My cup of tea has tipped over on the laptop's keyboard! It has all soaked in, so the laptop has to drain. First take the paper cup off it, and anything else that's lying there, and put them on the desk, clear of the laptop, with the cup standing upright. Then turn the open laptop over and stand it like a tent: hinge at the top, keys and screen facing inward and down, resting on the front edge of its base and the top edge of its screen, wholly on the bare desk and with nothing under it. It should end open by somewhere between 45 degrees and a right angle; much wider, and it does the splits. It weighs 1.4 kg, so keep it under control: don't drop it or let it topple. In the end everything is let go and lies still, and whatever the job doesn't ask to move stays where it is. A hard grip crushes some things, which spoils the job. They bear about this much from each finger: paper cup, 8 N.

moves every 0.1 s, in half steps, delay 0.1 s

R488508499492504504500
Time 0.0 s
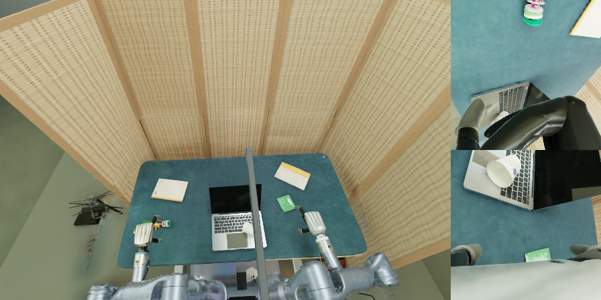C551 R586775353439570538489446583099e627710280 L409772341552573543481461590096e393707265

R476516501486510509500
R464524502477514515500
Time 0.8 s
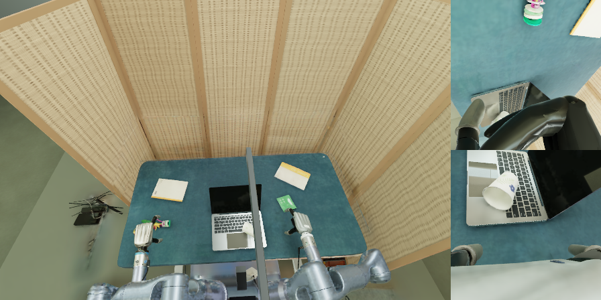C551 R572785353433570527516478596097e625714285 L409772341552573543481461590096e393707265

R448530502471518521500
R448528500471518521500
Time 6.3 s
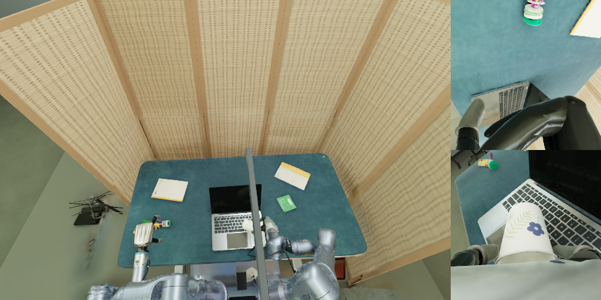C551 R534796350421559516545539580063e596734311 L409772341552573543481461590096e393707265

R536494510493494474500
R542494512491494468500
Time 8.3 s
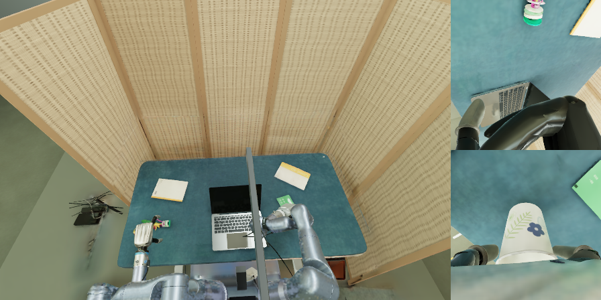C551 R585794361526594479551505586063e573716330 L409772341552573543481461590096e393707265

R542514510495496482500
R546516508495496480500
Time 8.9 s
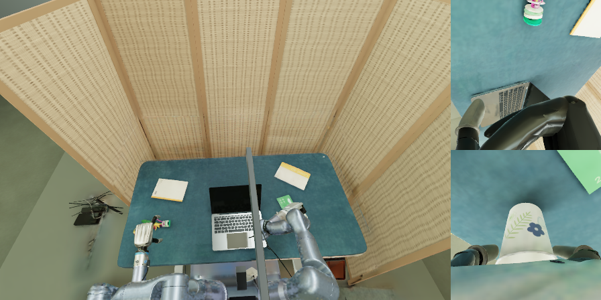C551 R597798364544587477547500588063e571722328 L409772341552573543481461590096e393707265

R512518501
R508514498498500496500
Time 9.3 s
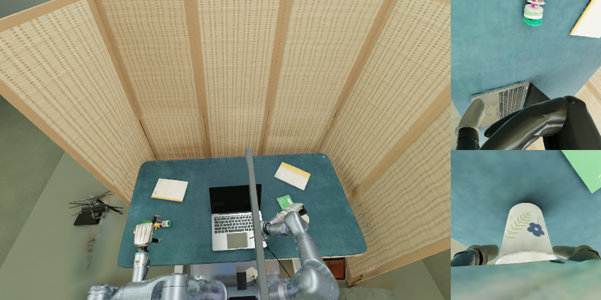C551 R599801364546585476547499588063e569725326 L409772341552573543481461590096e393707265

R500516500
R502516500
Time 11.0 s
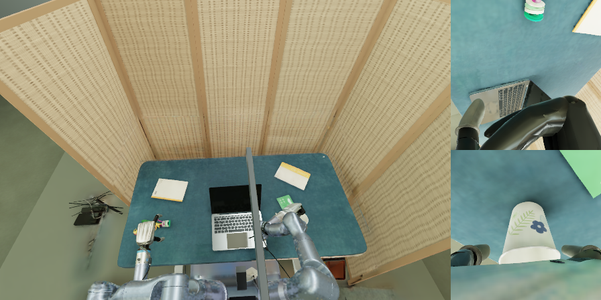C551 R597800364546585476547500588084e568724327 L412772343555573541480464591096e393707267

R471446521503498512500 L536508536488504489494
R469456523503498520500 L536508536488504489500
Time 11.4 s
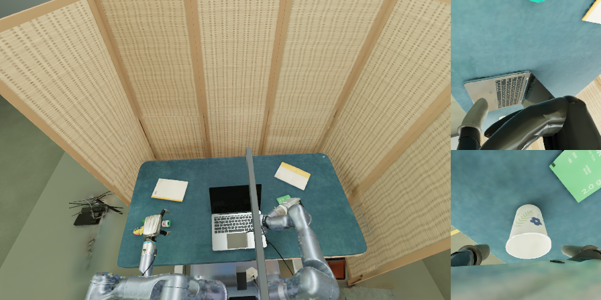C551 R590791368537590478545504589084e572714331 L419774350562571534480473594088e393705273

R469490527502496536495 L538506538488502489494
R469490527504496538500 L538508538488504489500
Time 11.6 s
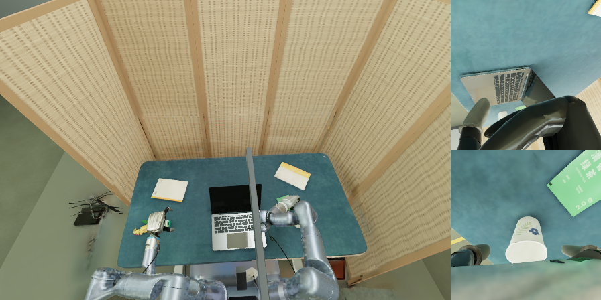C551 R587790371526594479543508590084e577709331 L423775354565570530480477595084e393704276

R469490527504496538495 L538508538490504490495
R471490529504496536500 L538506536491504488500
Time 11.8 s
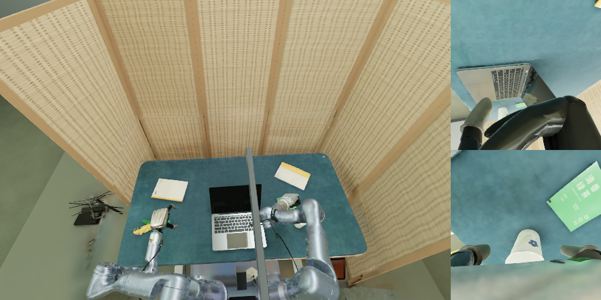C551 R583789373513597480540513591082e583705331 L427776358567569527480482596081e394703280

R469490529504496538495 L540506536489504487494
R469490527504496538495 L540508536488504489500
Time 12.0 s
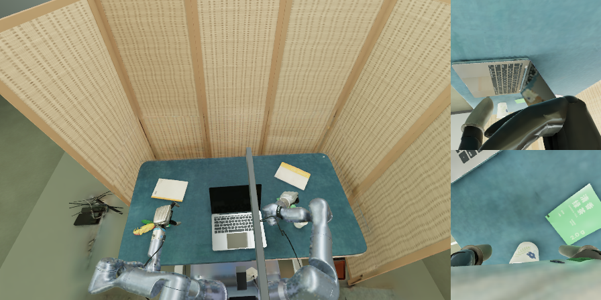C551 R580789376500598482536517592078e588702330 L431776361571567523481486597077e394703283

R469490527504496538495 L540506538488504489495
R469490527504496538500 L540508536489504487500
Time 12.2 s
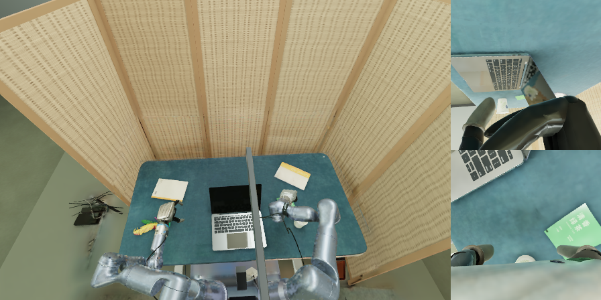C551 R576788379487598483532520593074e594699327 L435777365573565520482491598073e395702287

R469490527504498538495 L538508536489504487495
R469490527504498538495 L536508536488504489500
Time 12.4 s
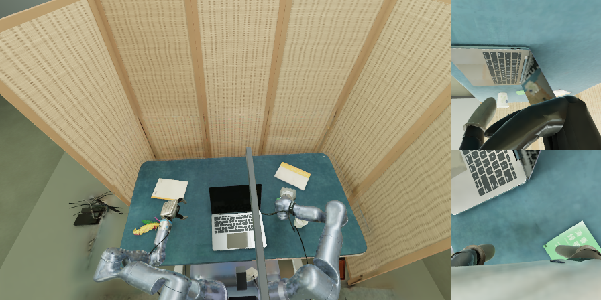C551 R573787381474595484527523593071e599698325 L439778369577562516483496598069e397701291

R469490527504496538495 L540508538488504489495
R471490529504496536495 L540508538489504487500
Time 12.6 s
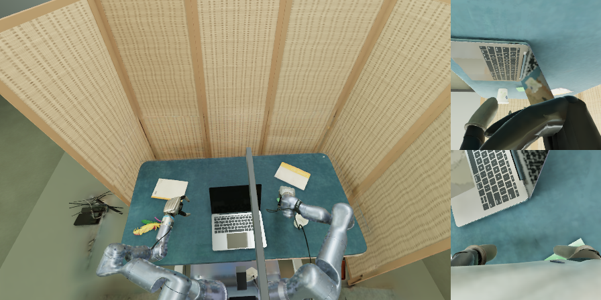C551 R569787384461591484523526594066e604697322 L442779372579560512484501599066e398701294

R471490529504496536495 L540508536489504487495
R469492527504496538500 L540508536490504490500
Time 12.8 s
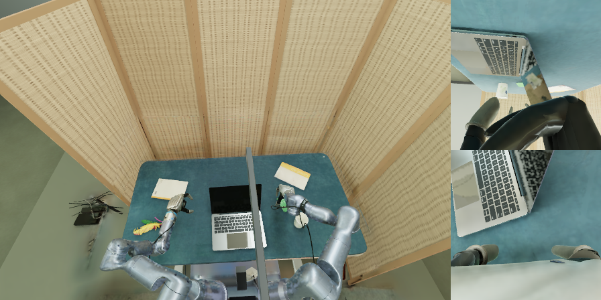C551 R565786387450585485518527595062e607698319 L446780376582557509485506599062e400701298

R471492527504496538495 L542508536490504490495
R471490527504496538495 L540508536488504489500
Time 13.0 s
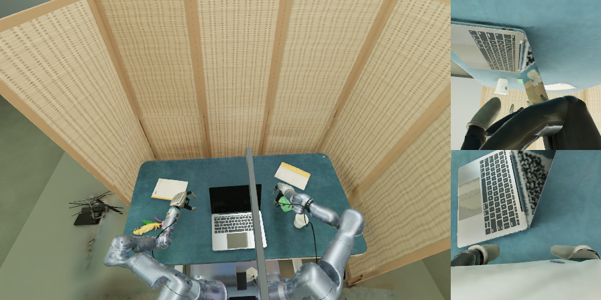C551 R562785389439578485512528595059e610699316 L450780380584554506487510599058e402701301

R467490527504496538495 L540508536489504487494
R469492525502498536495 L539508532488502489500
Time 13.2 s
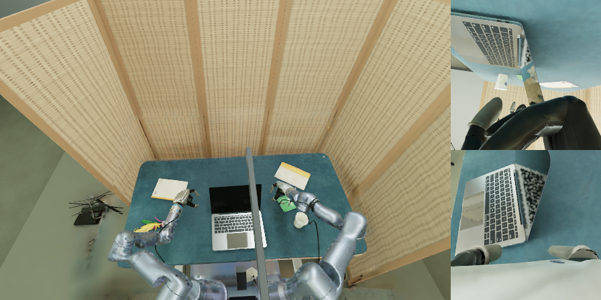C551 R559784392429569485506528596054e611700315 L454781384586550503488514598054e404701305

R481496517501500524500 L527506519492502494500
R485498513501500518500 L521504517494502494500
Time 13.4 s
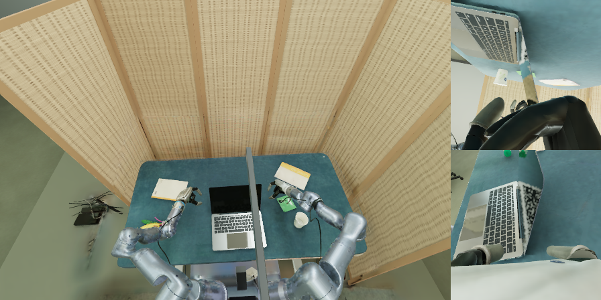C551 R556783394422560485503528596050e612701314 L458782387588548501489518598051e406701307

R481498513503496518500 L519506517494502494500
R481496511501498518500 L521502517496502496500
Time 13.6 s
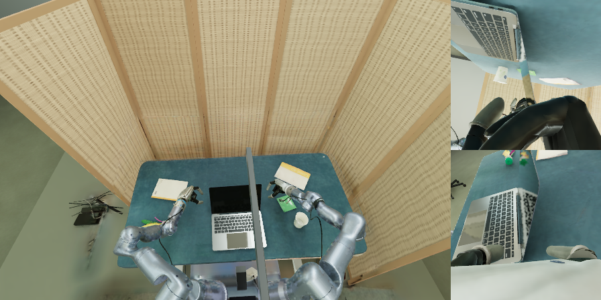C551 R555783396418555485500527596050e611701315 L459782388589546499490520597051e407702309

R485496511501500516500 L517502513496502496500
R494496510502498508500 L512502509
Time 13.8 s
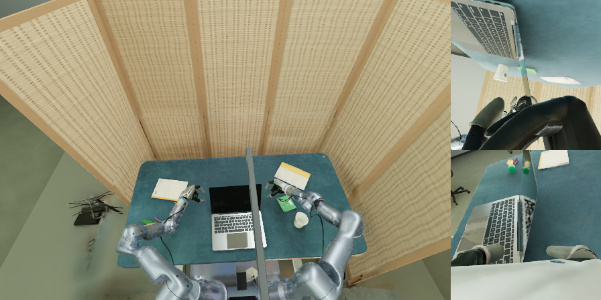C551 R552783396415550484498527596050e609700317 L461783390590544498491522597051e408702310

R496496508502498506495 L510502506498502498494
R494494508502498508495 L512502509496502498494
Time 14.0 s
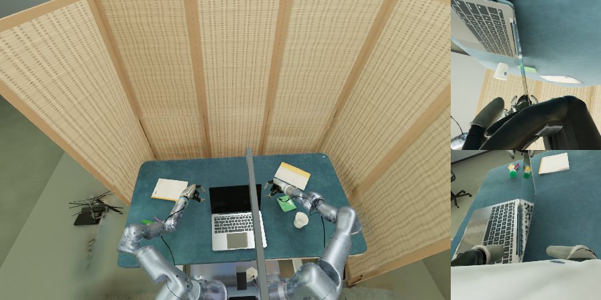C551 R552783397413547484497526596049e607697319 L462783391590543498492523597049e409702311

R494496508502498508500 L512502511
R496498508502496506500 L514502511498502496500
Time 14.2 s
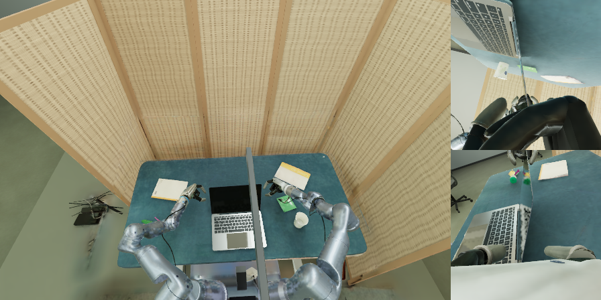C551 R551783398411544484496526596045e604695321 L463783392590543497492524597045e410703311

R494500506502498506500 L510502508
R496502500 L506502502
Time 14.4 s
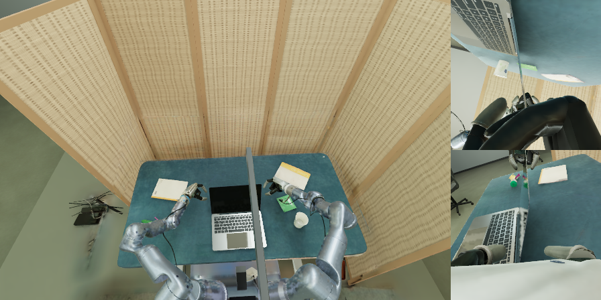C551 R550782399410541484495526597045e602694323 L464783393591542496493524597045e410703312

hold
hold
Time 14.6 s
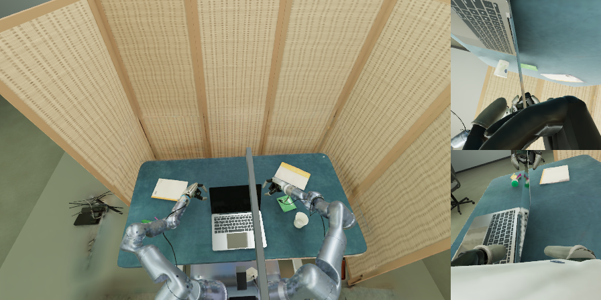C551 R550782399410541483494525597045e602695323 L464783393591541496493525597045e411704312

hold
R488500499500500500493 L516498503498500500494
R474498499500500500493 L528498503498500500494
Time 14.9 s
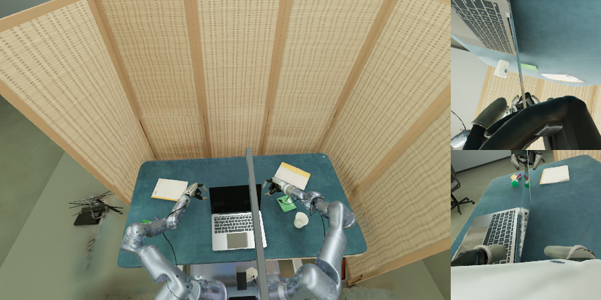C551 R550782399410541484494525597043e602695323 L465783393591541496493525597043e411703312

R458498498500500502488 L538496504500500498489
R458498498500502502491 L540498504500500498491
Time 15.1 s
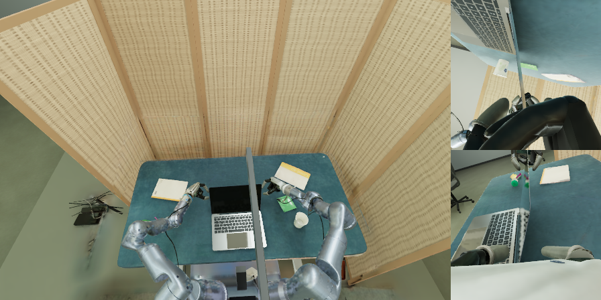C551 R547782399411542483493524597035e603697322 L468783394591541495493525597036e413703314

R466498496498502504490 L534498502500500500489
R474500497498502504493 L526498501500500500492
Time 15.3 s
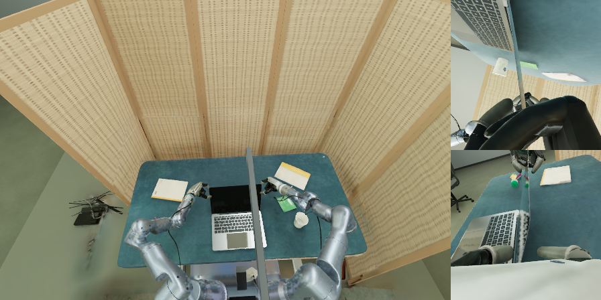C551 R543782399411542483493524597026e605701320 L472783394591541495494525597027e415703316

R486502497500500500479 L512500501500500500479
R494502498500500500482 L504500498500500500482
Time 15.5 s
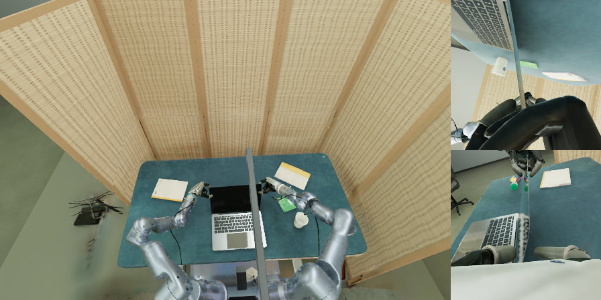C551 R541782399410541484493524597012e606705319 L474783394591541495494525597012e416702317

hold
hold
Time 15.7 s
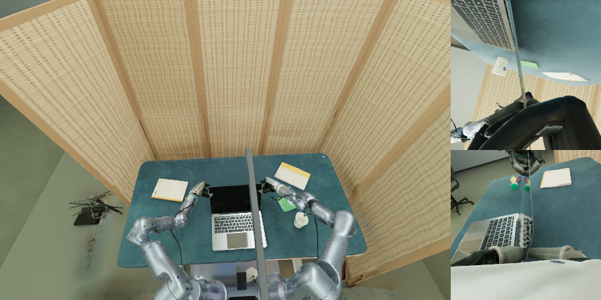C551 R540782399410541484493524597003e606706318 L474783394591541496494525597003e416702317

hold
R498486500506500500500 L500488502506500500500
R500474500512500501500 L500474502512500501500
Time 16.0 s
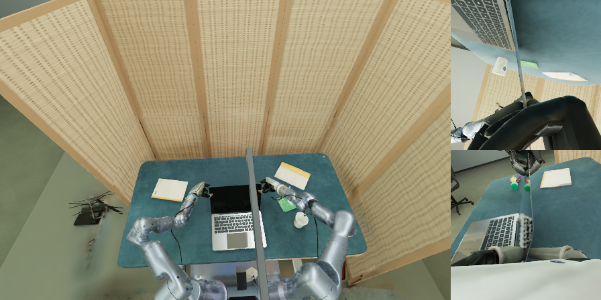C551 R540782398410541484493524597003e607707317 L474782394591541496493524597003e416702317

R500456506520500501500 L500456508520500501500
R497442512524500503500 L497442514526500501500
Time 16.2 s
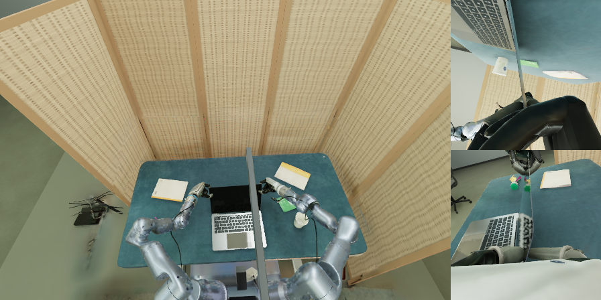C551 R541780398410542485494520598003e609712313 L474781393591542497494521598003e415702316

R497430516526502503500 L497430522528500501500
R497426518526502503500 L497426524526500501500
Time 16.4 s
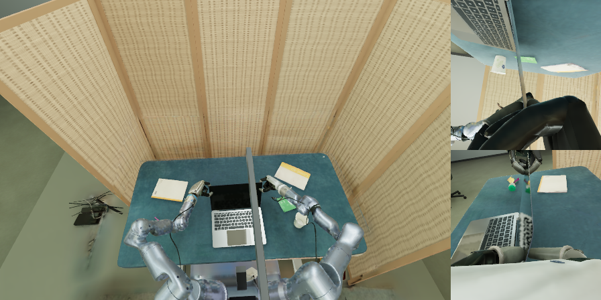C551 R541775399410543489494512599003e611716309 L475775394591542500494512599003e414702315

R497420526524500505500e509506486 L497420532524500501500
R497416530522500505500e506490500 L496416538524498501500
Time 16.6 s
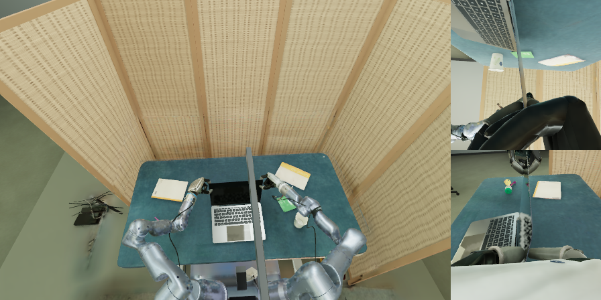C551 R541768400410543493494504600004e612719306 L475769396590543503495505600003e413701315

R496410534520500503500 L498410542522500501500
R496408538518500501500 L498408546518500499500
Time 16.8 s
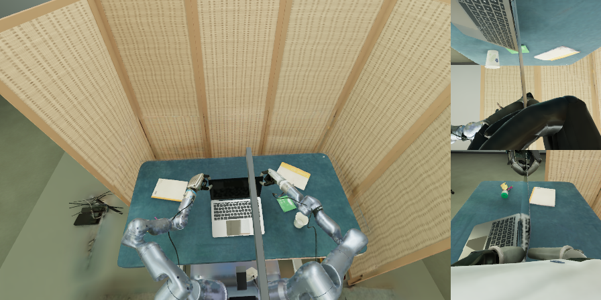C551 R541761403409542496495497600003e613718306 L475761399590543506495498600003e413698315

R496410538514502501500 L496410546516500499500
R496412536512502501500 L496412544514500499500
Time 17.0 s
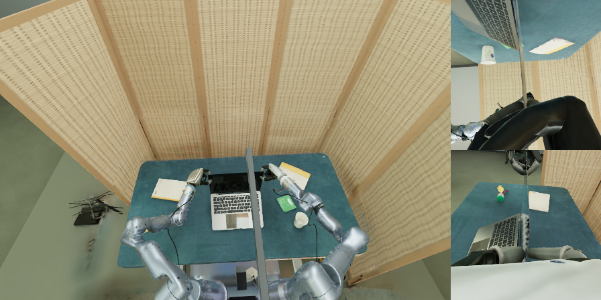C551 R541753407410543499495492600003e613716308 L475753403590543507495493600003e413695315

R497424530510500502500 L496424538510500498500
R497434526510500502500 L496434534508500500500
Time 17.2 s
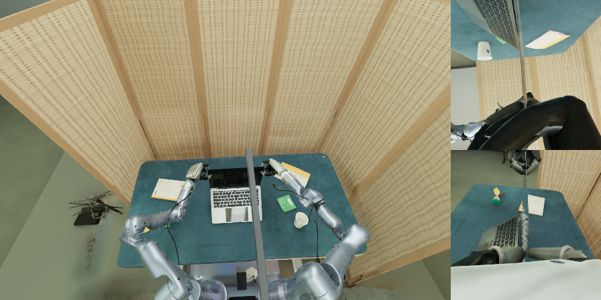C551 R541746410410543501496489599003e613712310 L474746407590543508496490599003e413691315

R497458516506500502500 L497460520506498500500
R496476508e500482506 L497478512
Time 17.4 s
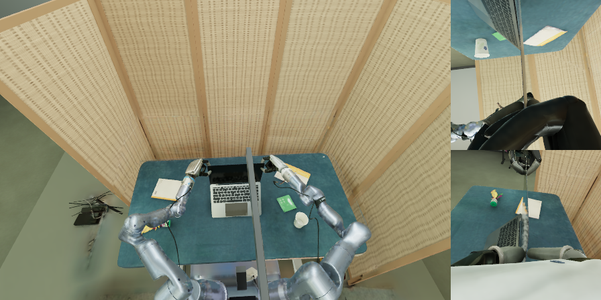C551 R541741412409542502496487599003e613710311 L474742409590543508496488599003e414689315

R496486504 L498488506
R496488502 L498488506
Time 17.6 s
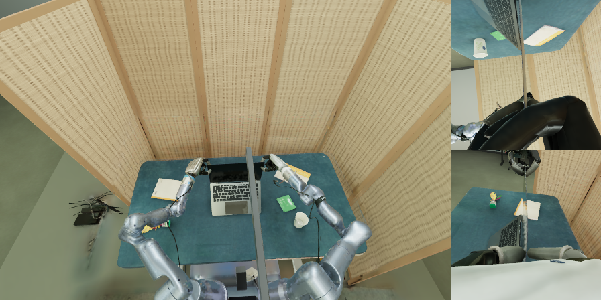C551 R541741412409542502497488599003e613709311 L474741409590543509496488599003e414688315

R496488502 L498488506
R496488502 L498488506
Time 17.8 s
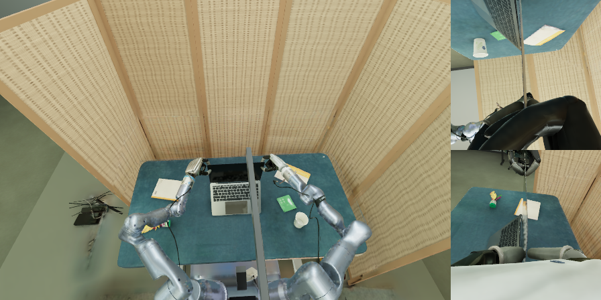C551 R541741412409542502497487599003e613708311 L474741409590543509496488599003e414688315

R498488502 L498488506
R498492502 L498492504
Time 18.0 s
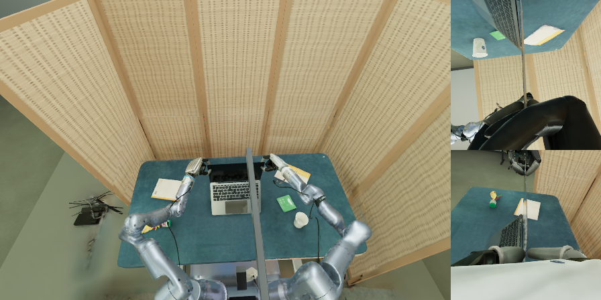C551 R541740412409542502496487599003e613708311 L474741409590543509496487599003e414688315

R498494500 L498494504
L498496502
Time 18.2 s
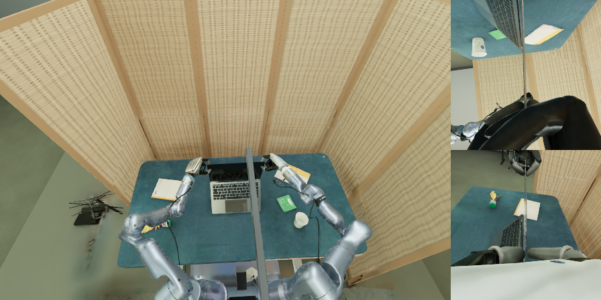C551 R541739412409542502496486599003e613708311 L474740410590543510496487599003e414688315

hold
hold
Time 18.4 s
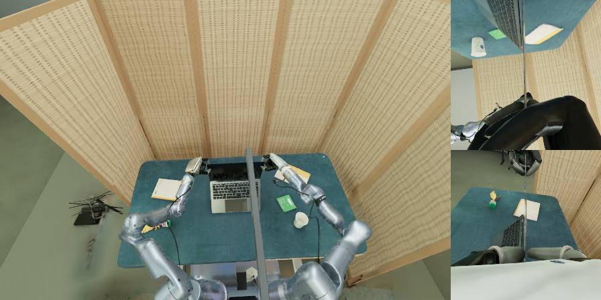C551 R540739412409542502496486599003e613708311 L474740410590542510495487599003e414688315

hold
hold
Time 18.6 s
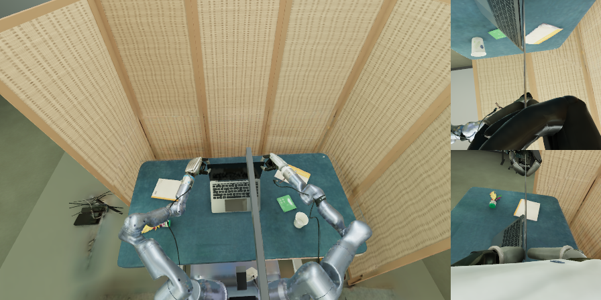C551 R540739412409542502496486599003e613708311 L474740410590542510495487599003e414688315

R501502480504500500500 L501500480506500500500
R502502460510500500500 L502502460510500500500
R503508440514500501500 L503506440514502501500
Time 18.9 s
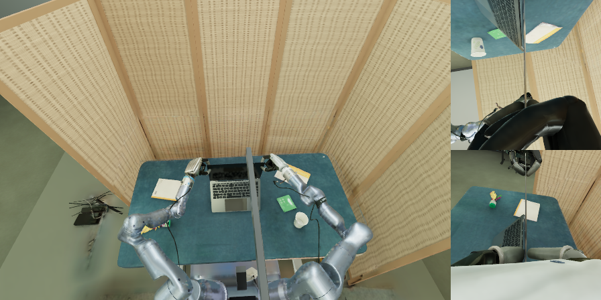C551 R541738410409542503496483598003e614711309 L474739408590542512495483598003e413689314

R503514428514500501500 L503512428514502501500
R502518444508500500500 L502518444508500500500
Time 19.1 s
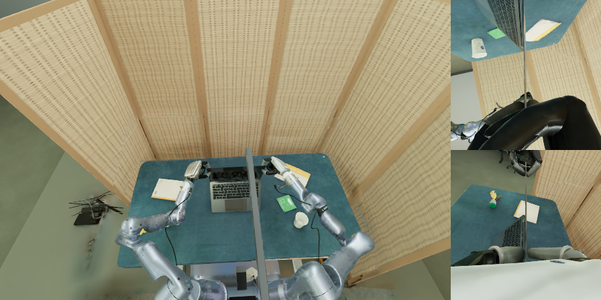C551 R541737404409541506496476597003e615718303 L474737402590541514496476597003e411691312

R501524442508500500500 L503524442506500500500
R501526430512500499500 L503526428510502502500
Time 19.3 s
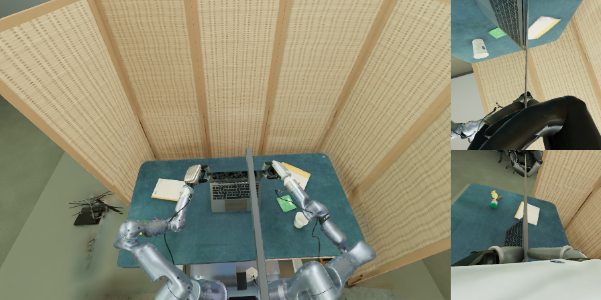C551 R541737399409540508496471596003e616724296 L475737397590540517495471596003e409694310

R501526434510502500500 L503526432508502500500
R501528436508502500500 L503528434508500500500
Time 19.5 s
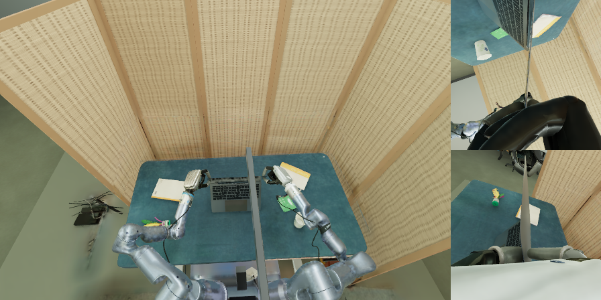C551 R541737392409540510496465594003e615731288 L475738390590539518496466594003e407698308

R501530428510500500500e482542409 L505530426510500502500
R501530438508500500500 L505530436508500502500
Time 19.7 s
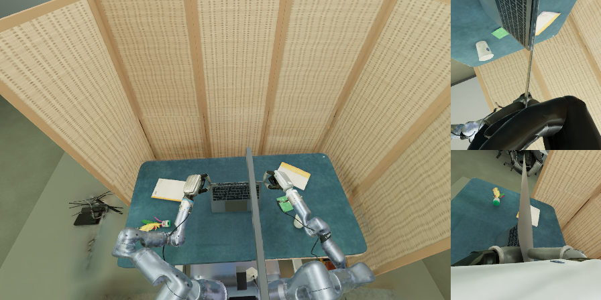C551 R542738386409539513496460592003e613735280 L475738384590538521495461592003e406702306

R501532438508500500500 L505532436506502502500
R501532430510502500500 L505532428508502502500
